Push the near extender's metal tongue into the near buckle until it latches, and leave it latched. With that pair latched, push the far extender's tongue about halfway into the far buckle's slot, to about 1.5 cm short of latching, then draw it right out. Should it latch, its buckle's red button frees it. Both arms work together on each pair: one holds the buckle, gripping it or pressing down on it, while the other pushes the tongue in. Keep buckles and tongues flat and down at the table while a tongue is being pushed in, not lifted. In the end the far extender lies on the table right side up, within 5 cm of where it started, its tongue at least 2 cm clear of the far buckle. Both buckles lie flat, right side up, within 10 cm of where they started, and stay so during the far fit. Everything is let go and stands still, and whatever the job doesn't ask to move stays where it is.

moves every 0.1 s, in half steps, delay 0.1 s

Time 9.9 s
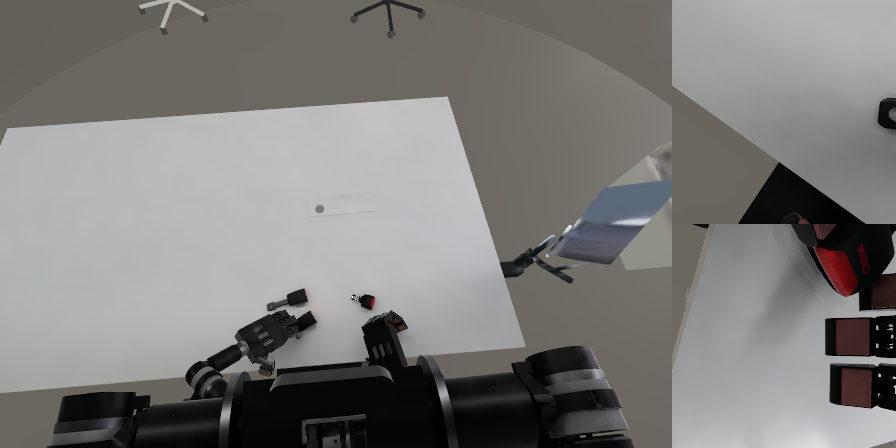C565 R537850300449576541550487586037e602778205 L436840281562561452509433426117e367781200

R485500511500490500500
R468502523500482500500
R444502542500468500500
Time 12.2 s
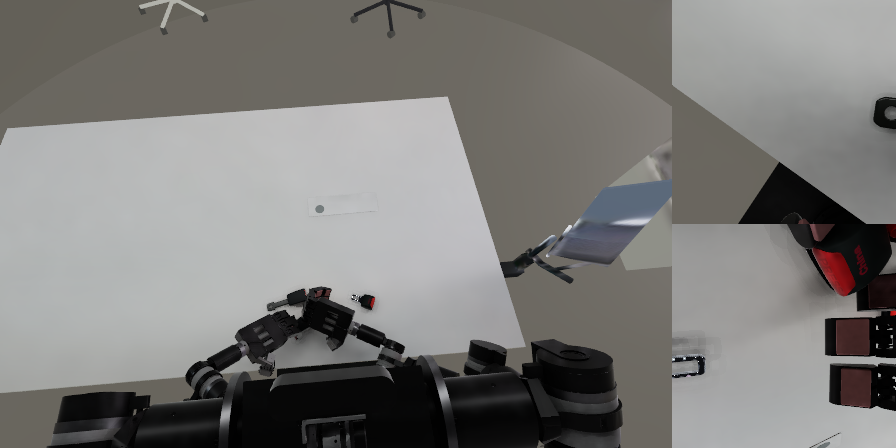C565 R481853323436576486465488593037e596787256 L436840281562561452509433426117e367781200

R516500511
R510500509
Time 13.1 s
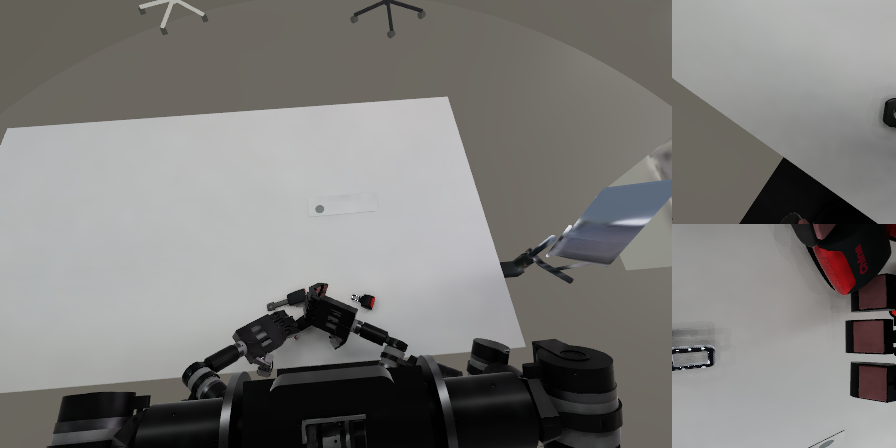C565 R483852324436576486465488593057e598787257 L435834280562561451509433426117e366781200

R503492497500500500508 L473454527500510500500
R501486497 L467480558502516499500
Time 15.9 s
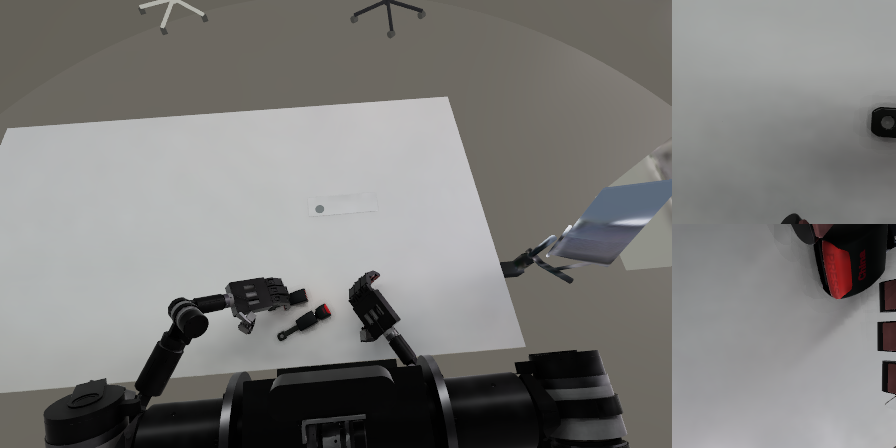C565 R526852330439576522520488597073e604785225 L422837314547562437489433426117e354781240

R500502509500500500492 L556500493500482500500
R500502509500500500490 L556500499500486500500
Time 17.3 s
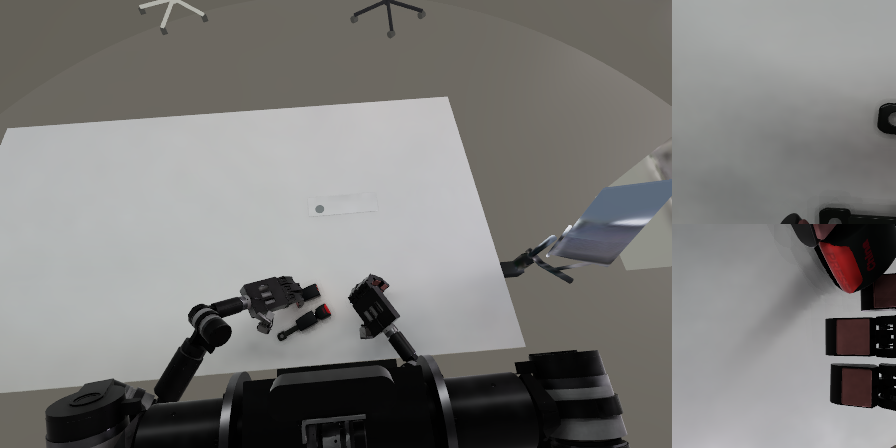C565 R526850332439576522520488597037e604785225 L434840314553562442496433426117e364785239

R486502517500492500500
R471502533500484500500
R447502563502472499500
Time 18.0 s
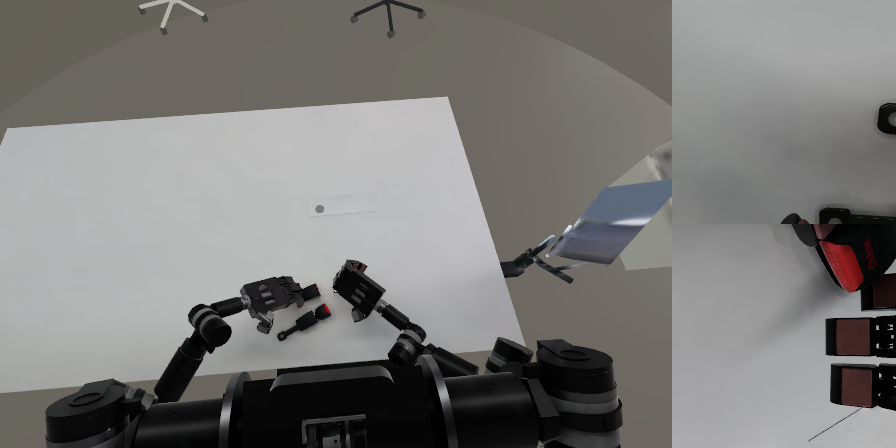C565 R508852349434575500488489599037e609787261 L434840314553562442496433426117e364785239

R427504508505490498500
R437504486
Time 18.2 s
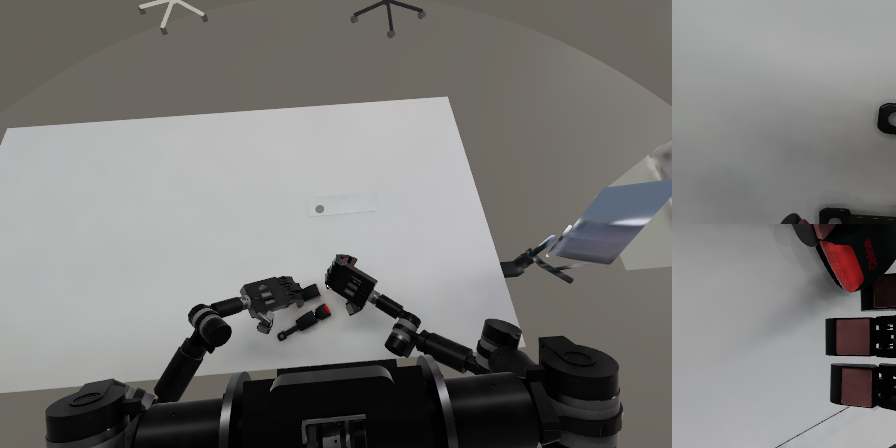C565 R501853353435576497481488597037e604785270 L434840314553562442496433426117e364785239

R457500486
R468498488
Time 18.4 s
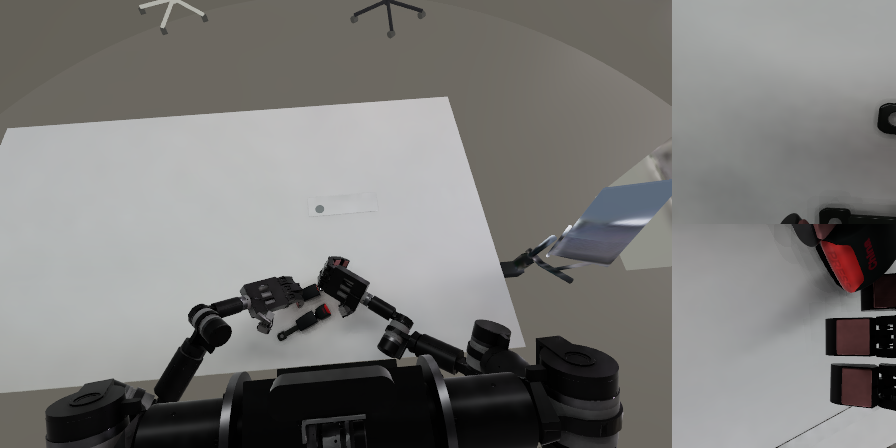C565 R495853351435576497480487597037e598785269 L434840314553562442496433426117e364785239

R475498489e467500480
R486500493e477500482
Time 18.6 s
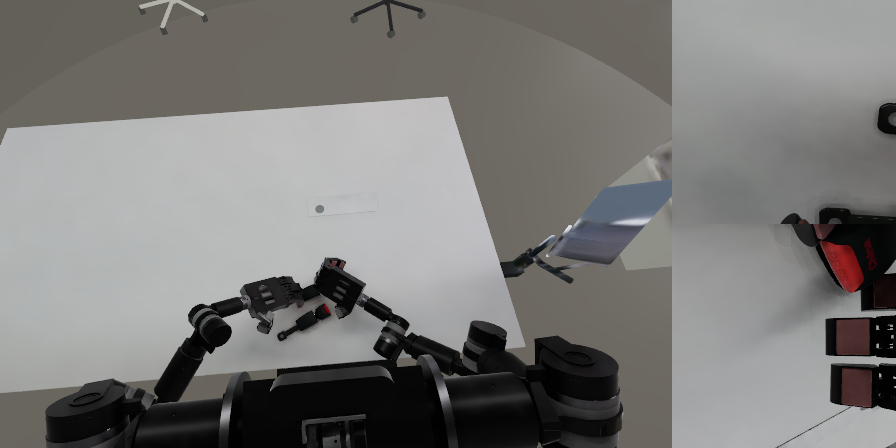C565 R492853350435576496480487597037e595785268 L434840314553562442496433426117e364785239

R497502497
hold
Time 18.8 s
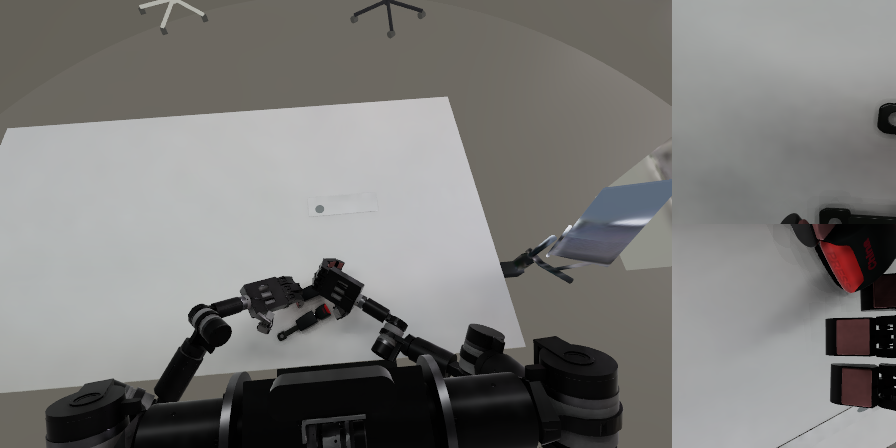C565 R491853350435576497480487597037e593785267 L434840314553562442496433426117e364785239

hold
R514500507
R530500513
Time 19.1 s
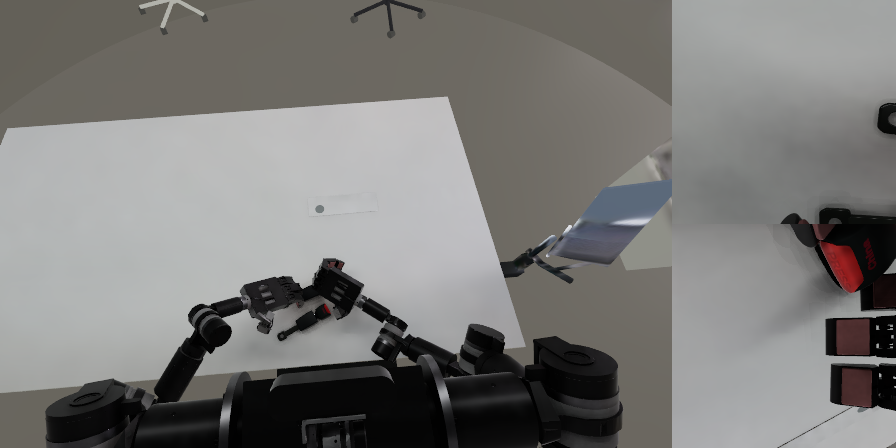C565 R491853350435576496480487597037e594785267 L434840314553562442496433426117e364785239

R544500516
R549500513497502499500
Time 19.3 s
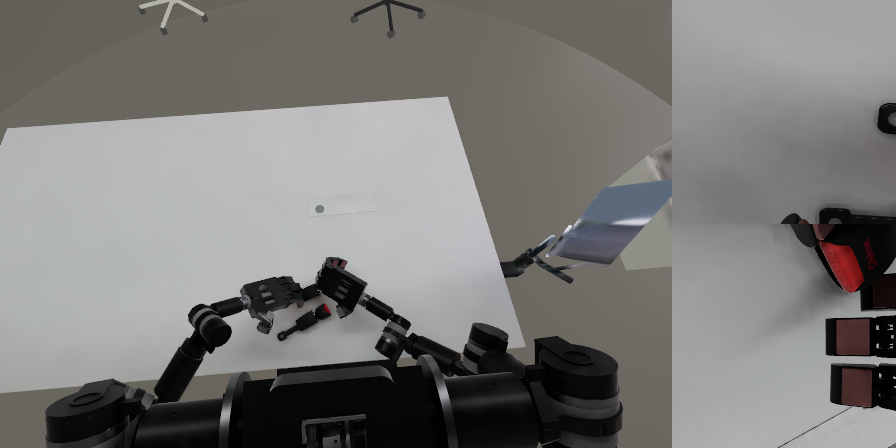C565 R495853351435576496480488597037e597785268 L434840314553562442496433426117e364785239

R564496487497514499500
R578492459500526500500
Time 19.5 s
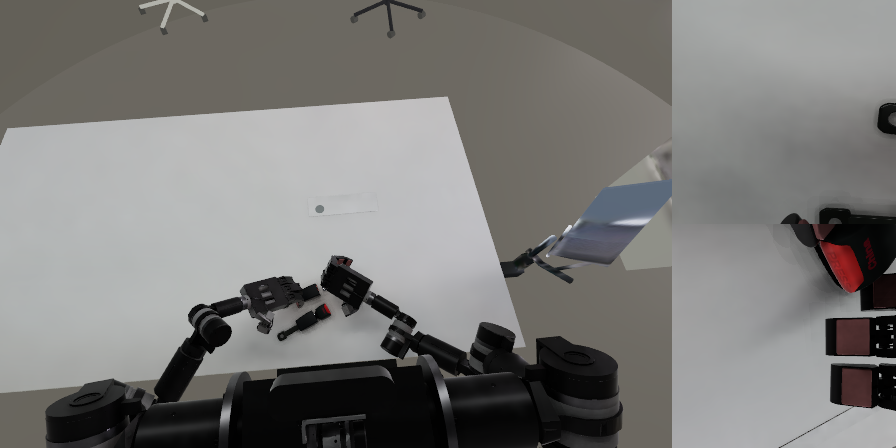C565 R500852352435576497482488598037e601786265 L434840314553562442496433426117e364785239

R593494437498534501500 L497496499
R598492431498538501500 L495490498
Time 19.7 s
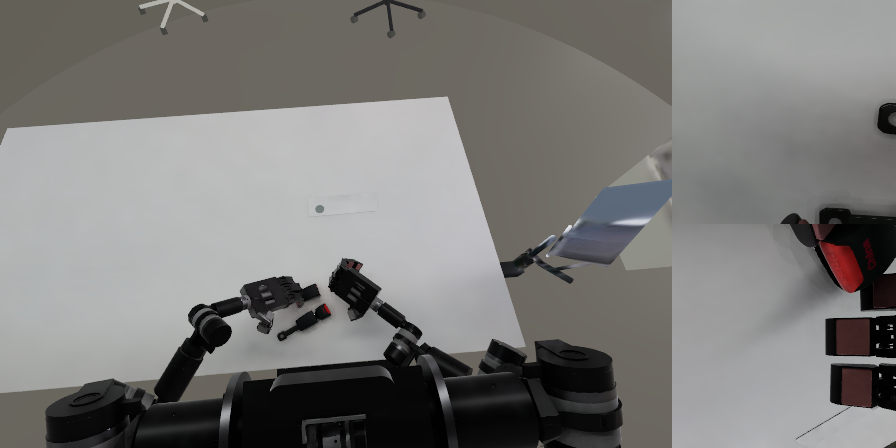C565 R509851347435576505493487599037e604788252 L434839314553562442496433426117e364785239

R578506439496530502500 L486462493
R556520454496522502500e507492436 L475436489
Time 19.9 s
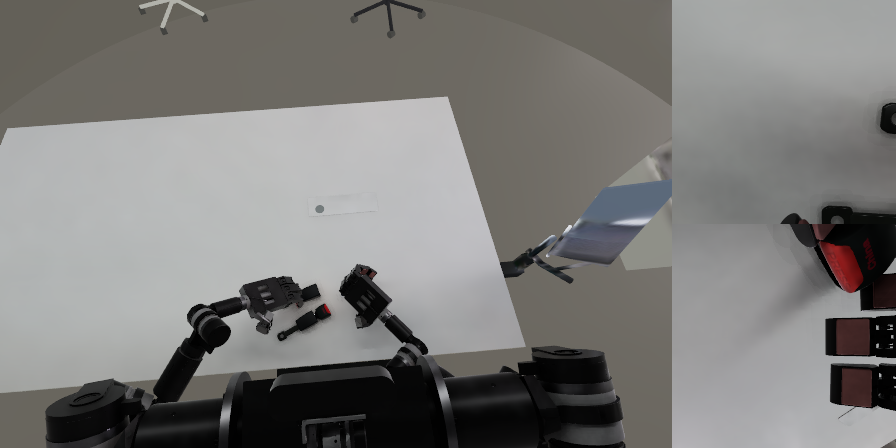C565 R519850340437576513506488599037e604787237 L433837313553562442496433426117e363784238

R530516474500512500509e511496475 L471432489
R511510484499504503509 L471434489
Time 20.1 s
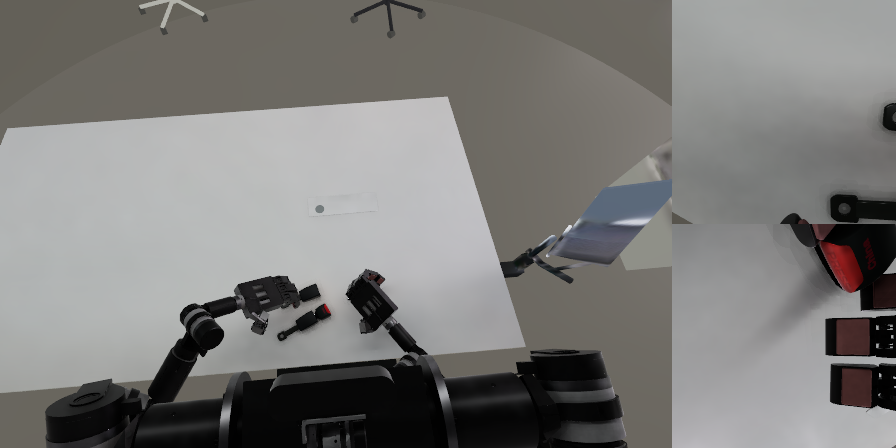C565 R524852337438576517513488598040e605786232 L430830312553561441496433426117e361784239

R506504493500502500517 L482458493
R503502497500502500515 L491482500
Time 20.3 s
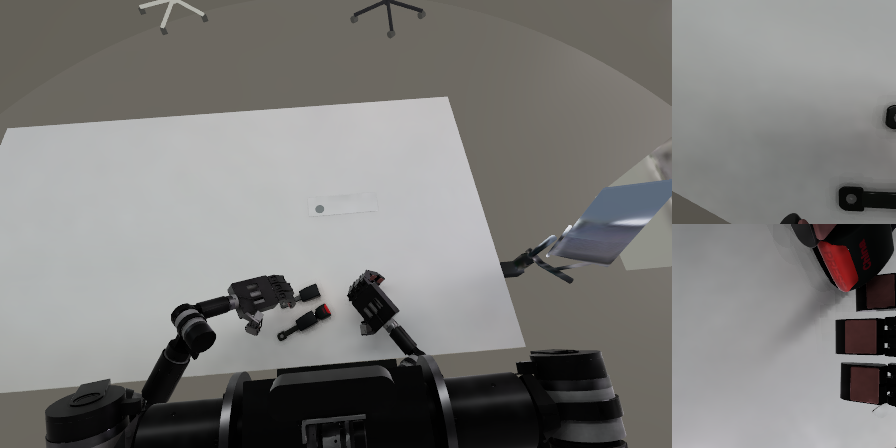C565 R525853335437576518514488598051e605786231 L428824311553562442496433426117e359783239

R500498496500500500514 L496494500
R499496494500500500509
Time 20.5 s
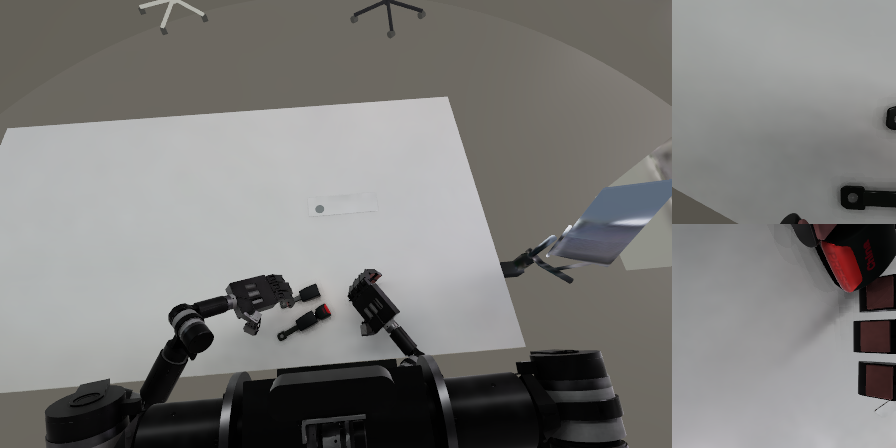C565 R525853335437576518514488598063e605786230 L427823311553562442496433426117e358783239

hold
hold
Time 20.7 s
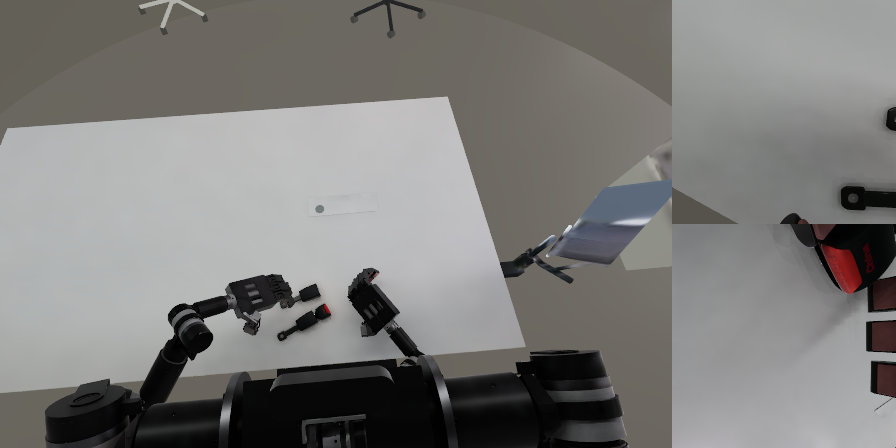C565 R525852334437576518514488598069e605786230 L427822311553562442496433426117e358783239

hold
hold
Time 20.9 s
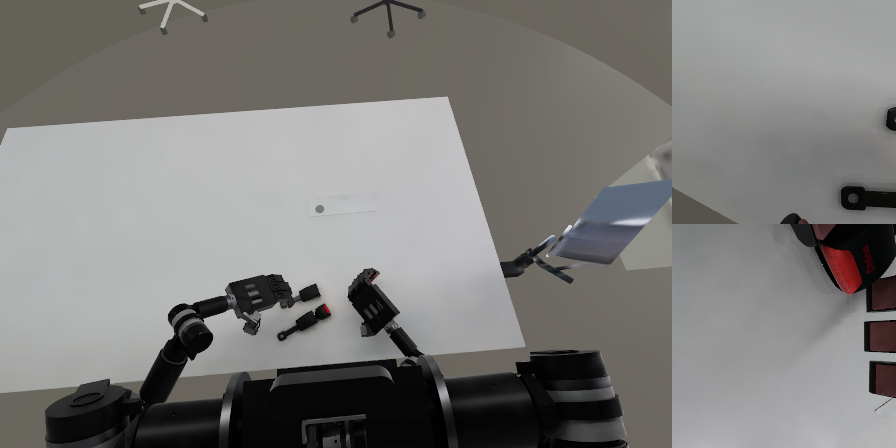C565 R525852334437576518515488598069e605786229 L427822311553562442496433426117e358783239

R500478500
R500456500
R494434485500500500507
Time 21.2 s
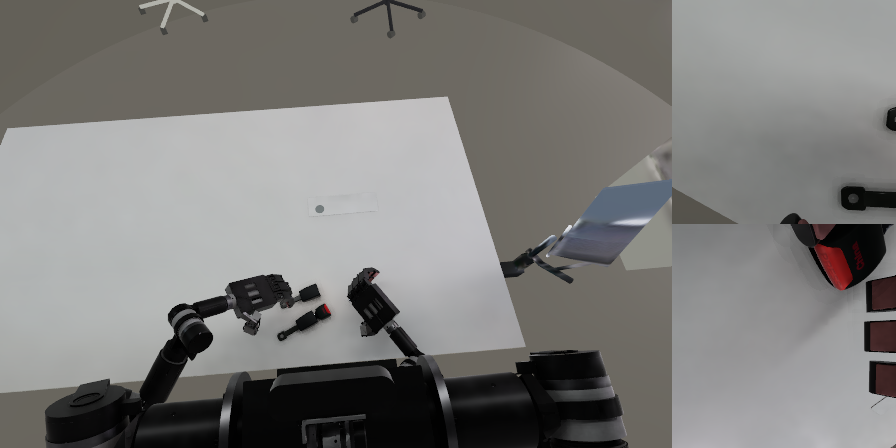C565 R525849334437576518514488598069e605785227 L427822311553562442496433426117e358783239

R486416473500500500507
R484432474498500501505
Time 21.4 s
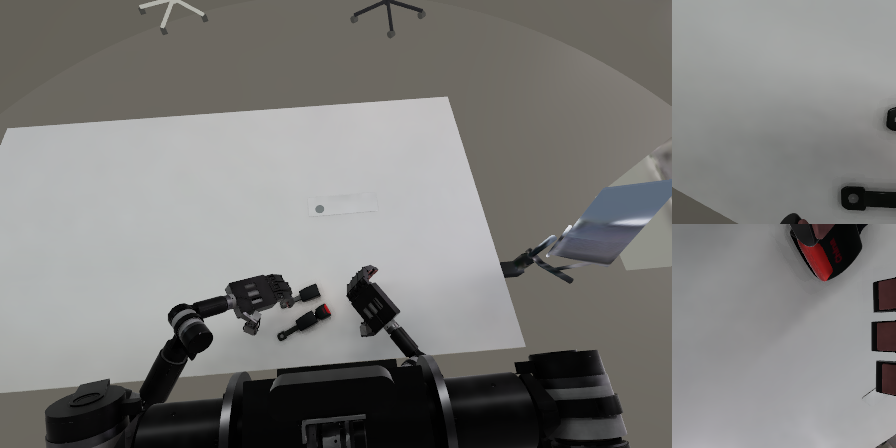C565 R524841332438576518514488598075e604784222 L427822311553562442496433426117e358783239

R485450476
R492476486
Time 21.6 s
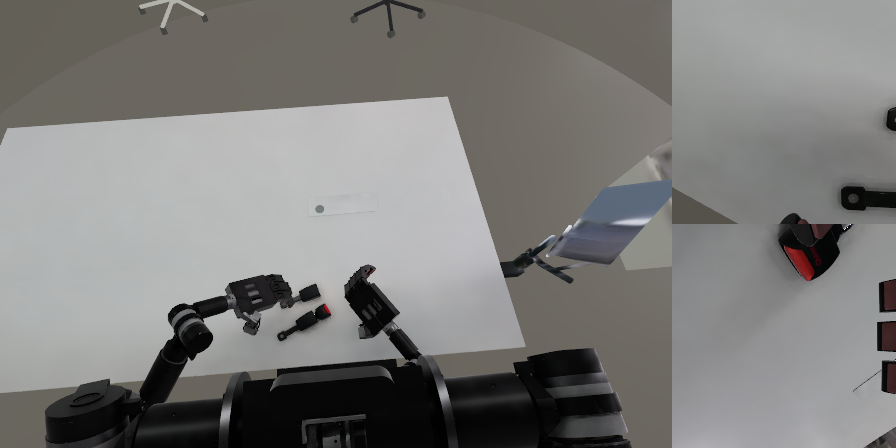C565 R522834330438576518514488598079e602782217 L427822311553562442496433426117e358783239

R498494496
hold
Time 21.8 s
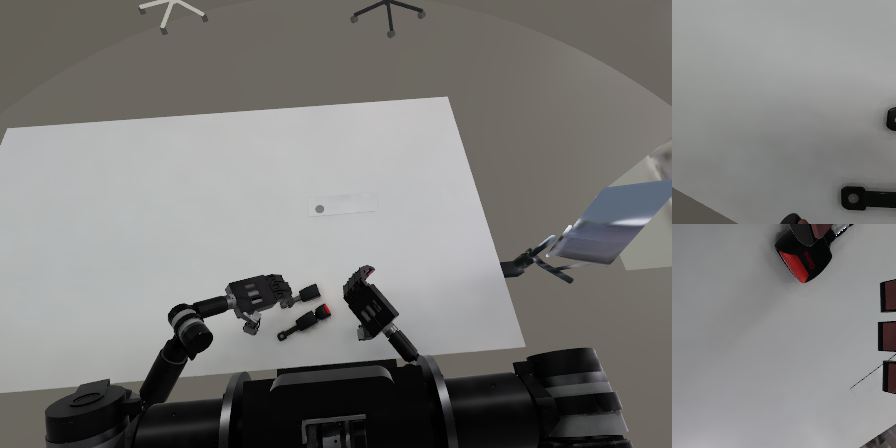C565 R522832329438576518514489598079e601781215 L427822311553562442496433426117e358783239

hold
hold
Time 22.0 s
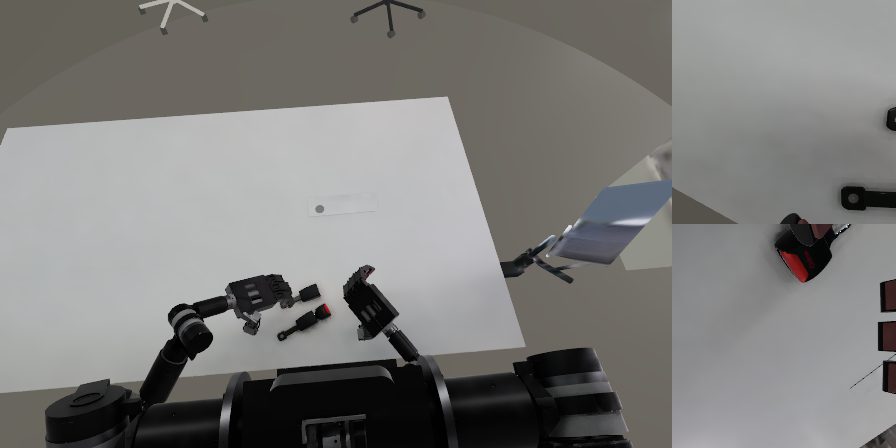C565 R522832329438576518514489598079e601781215 L427822311553562442496433426117e358783239

hold
hold
